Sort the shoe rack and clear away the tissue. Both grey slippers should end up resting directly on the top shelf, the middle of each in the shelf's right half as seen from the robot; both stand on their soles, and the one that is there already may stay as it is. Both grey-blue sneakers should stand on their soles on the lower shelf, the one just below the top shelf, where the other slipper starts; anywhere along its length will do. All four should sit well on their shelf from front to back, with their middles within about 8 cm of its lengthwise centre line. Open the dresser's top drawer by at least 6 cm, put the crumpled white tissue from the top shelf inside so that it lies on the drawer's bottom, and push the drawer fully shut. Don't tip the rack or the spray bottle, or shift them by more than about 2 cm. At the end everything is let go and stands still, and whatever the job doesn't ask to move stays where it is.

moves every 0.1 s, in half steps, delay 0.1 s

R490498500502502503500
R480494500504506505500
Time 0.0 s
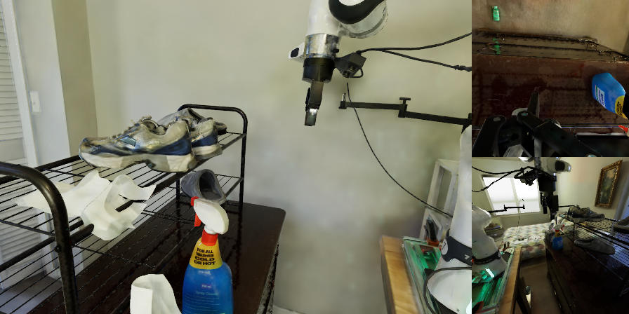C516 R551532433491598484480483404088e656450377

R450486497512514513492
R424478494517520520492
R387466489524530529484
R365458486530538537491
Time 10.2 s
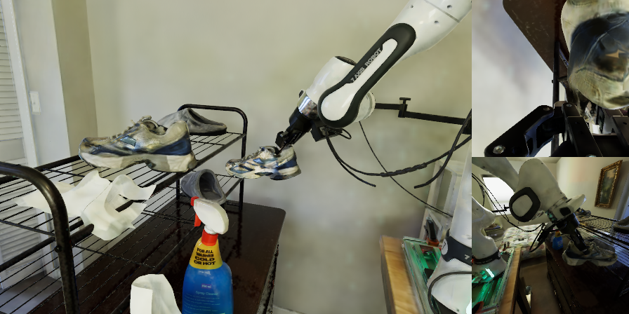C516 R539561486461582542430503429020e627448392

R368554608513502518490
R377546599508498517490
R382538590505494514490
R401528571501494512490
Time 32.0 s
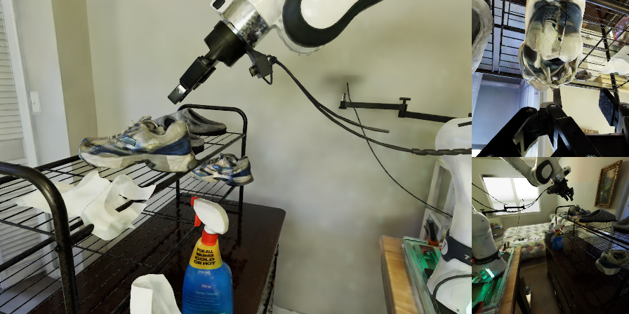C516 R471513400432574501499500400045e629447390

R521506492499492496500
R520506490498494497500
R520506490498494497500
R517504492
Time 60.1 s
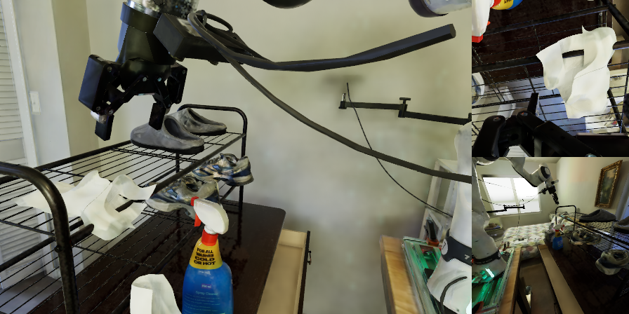C516 R464524354469593520448501414088e598454381

R477500492
R478502494
R483504498
R487504500
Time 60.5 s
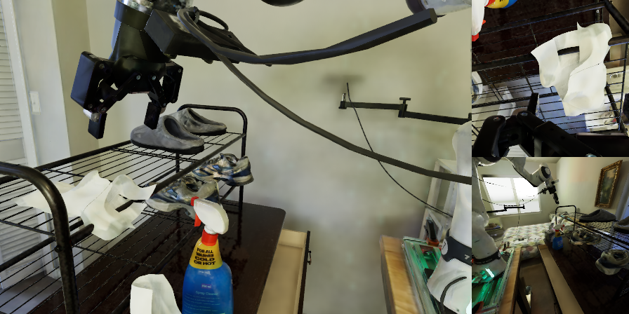C516 R462523353468593520447500415088e596455380

R494500502
hold
R503496500
R504496502
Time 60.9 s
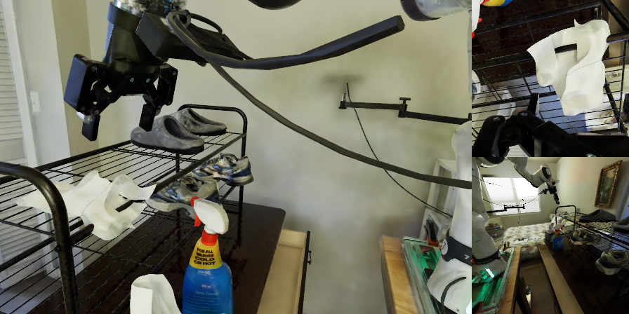C516 R460524353468593520447500415088e595456380

R504498502
R504498502
R504498502
R504498502
R504498502
R504498502
R501508504499498498500
R498516507499498496500
R487540512496496491489
R476562518493494488489
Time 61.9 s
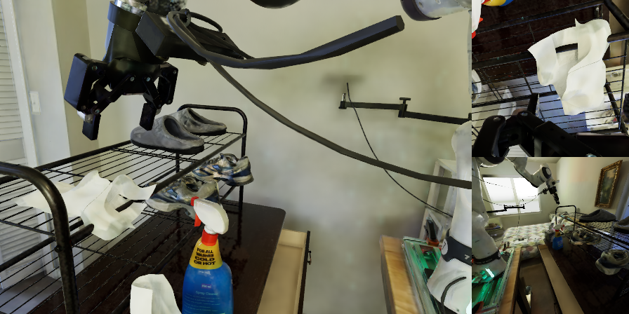C516 R461524354469593520446500416087e594456380

R464580522489490486483
R456590521488488484492
R456580515488488487491
R458568507487490490500
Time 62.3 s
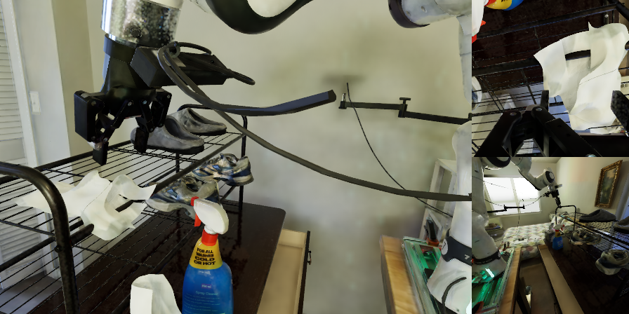C516 R459534358475595519448503415068e590459382

R464554499488492494500
R468546497489492496500
R471542494490492500500
R472542496491492502500
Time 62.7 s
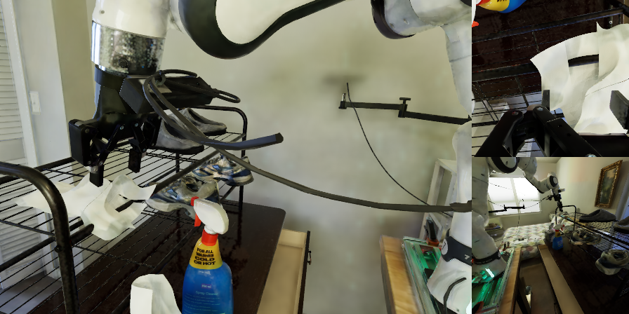C516 R456543360479596517449503414066e584463384

R473540497493494500500
R477540500494494502500
R479528498494494502500
R480518497495494504500
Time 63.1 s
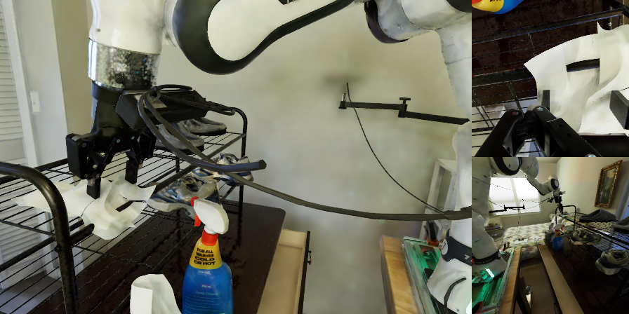C516 R454547360479597515449502414066e582465384

R483510498497494502460
R484506499497494502460
R484506499497494502460
R484506499497494502460
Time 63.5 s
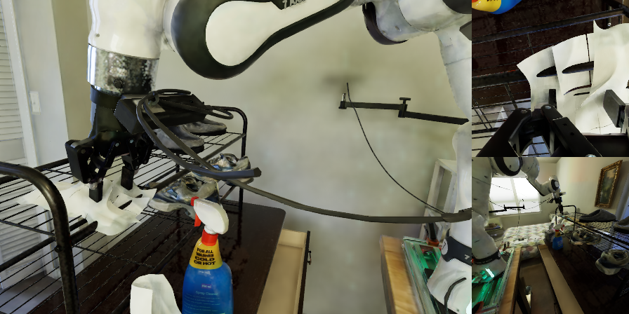C516 R454548359479597514450502414049e581465385

R487506500497496502460
R490506500498496501465
R493504500497498500474
R497502500499500498480
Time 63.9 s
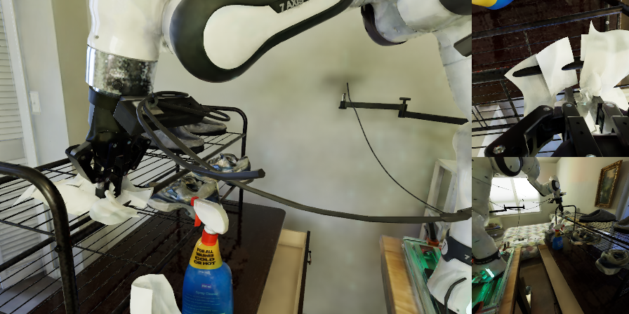C516 R452549360478597513451501413020e581466385

R499504498499500498481
R502504496499500498481
R505492496
R506482495
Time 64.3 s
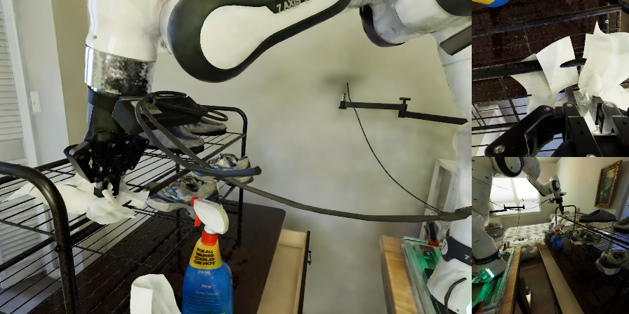C516 R451549360477597513452500412019e580466385

R511456494
R515434494
R525414494500502500490
R534402495502502503490
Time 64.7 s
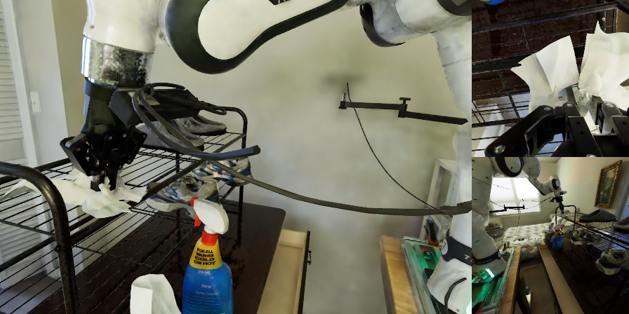C516 R451546359477596512452500412019e580466385

R549392499508502507490
R563388501510502510490
R575394504511502512490
R585402507512502513490
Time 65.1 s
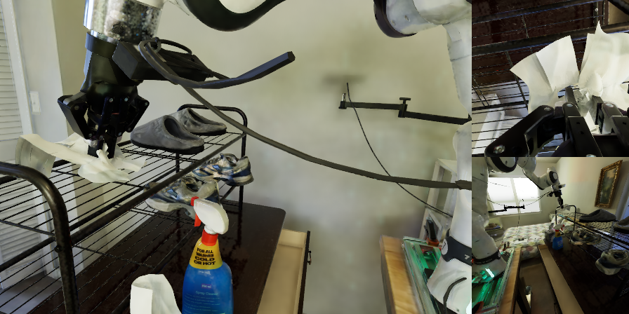C516 R452530358471595514452498412019e586461383

R580428510511502512490
R570450510510504510490
R553476511506504505490
R540494510502504503490
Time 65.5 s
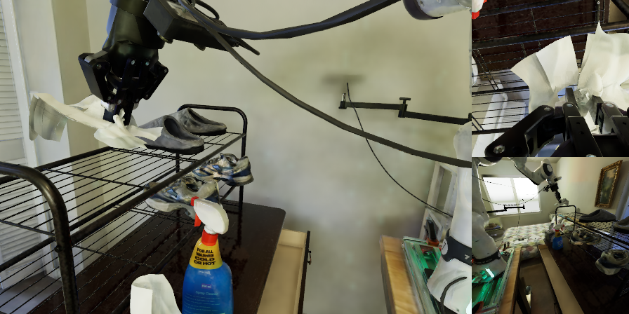C516 R458519357466592518453500412019e596455381

R529502509
R523502508
R522500506
R521498504
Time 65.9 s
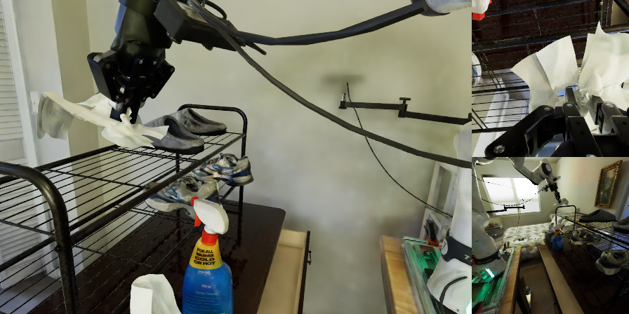C516 R461518358465592519453500412019e599454381

R520496503
R516496501
R510498500
R504500499
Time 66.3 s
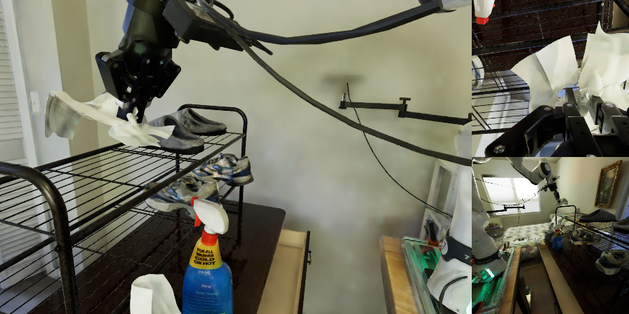C516 R463518359465592519452500412019e601453380

hold
R496502501
R494502499
R494500499
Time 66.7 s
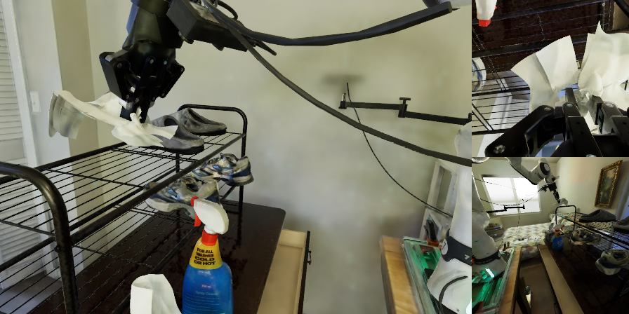C516 R464518359465592520452500413019e602452380

R495500496
R495500496
R495500496
R496500498
R494500499
R494500499
R502504506
R510508513499498496490
R534518532497492490490
R557530550496488485490
R590546580496482478490
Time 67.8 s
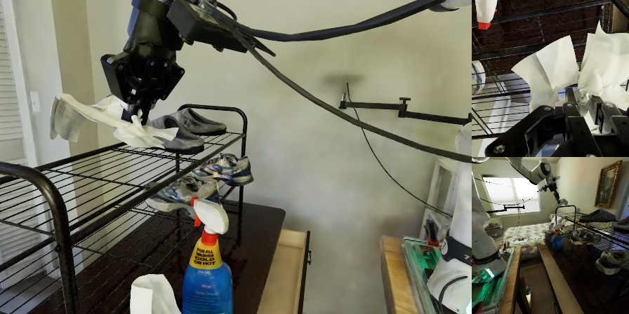C516 R465520360467593517452499412019e603452381

R618552602495478474490
R637558617496474471490
R650560625496474471490
R657564625496474471490
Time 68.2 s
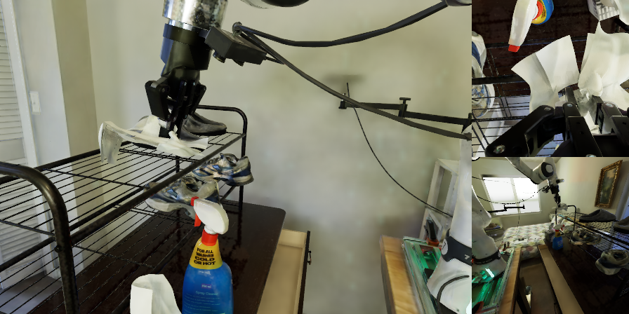C516 R477528373479597509461500408019e610450381

R662568621495476469490
R662572614493476468490
R660574611493478468490
R654578607492480469490
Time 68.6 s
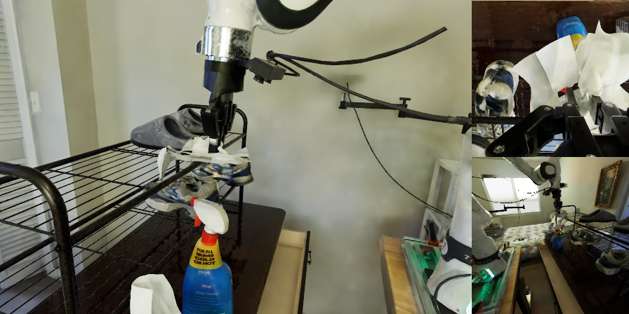C516 R497539391494600503471501404019e618448381

R650582605492484469490
R648586602490488470490
R644590600490490470490
R644600600490494470484
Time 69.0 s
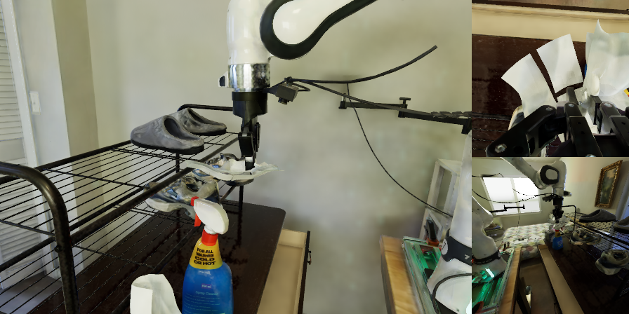C516 R516553408510600499476501403016e620447383

R644610603490496470484
R640624605492502469484
R636636606492508469490
R625646604493512473490
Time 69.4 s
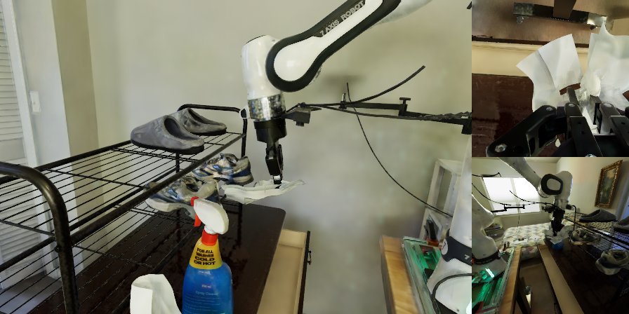C516 R536569423524597493474499403016e618448388

R619652603494514475490
R611654599495512476490
R604652597496512478490
R583642588498506484490
